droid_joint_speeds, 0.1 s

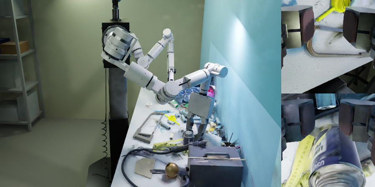R joints 148 -81 48 55 -141 112 -9, 458 -369 27, -17 -12 -98, 56 -83 1, 39. L joints -116 -116 84 -114 -23 139 -19, 406 139 176, -8 -64 -76, -9 -76 65, 46. Torso joints 362. Base. Camera 0 -1866 884, 8 94 -34, 100 -9 0

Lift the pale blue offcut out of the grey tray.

[-0.06, 0.00, -0.01, 0.00, -0.02, -0.06, -0.01, 0.76, 0.00, 0.00, 0.00, 0.00, 0.00, 0.00, 0.00, 0.56, 0.000, 0.000, 0.000, 0.00]
